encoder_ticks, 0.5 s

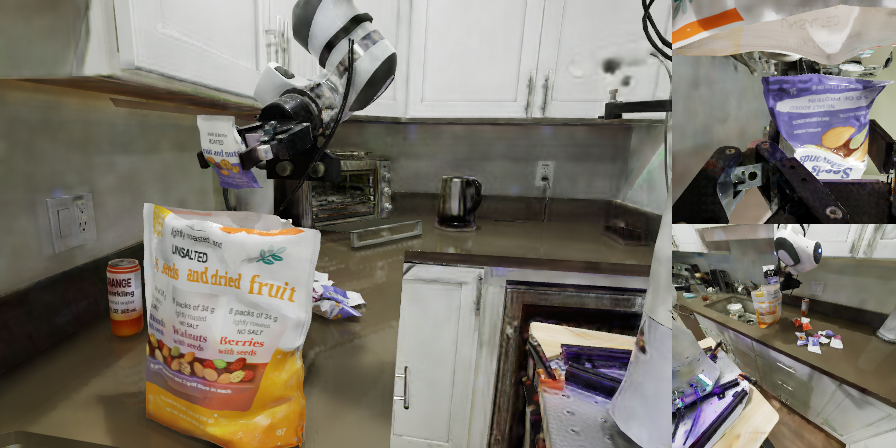R joints -22 4 10 -126 72 99 -128, 538 127 338, 13 93 -34, -99 14 2, 65. Camera 236 527 366, 35 -91 -21, -93 -36 1
1794,2096,2161,611,2871,3174,590,65

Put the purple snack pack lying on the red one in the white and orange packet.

1814,2082,2175,572,2900,3219,570,25
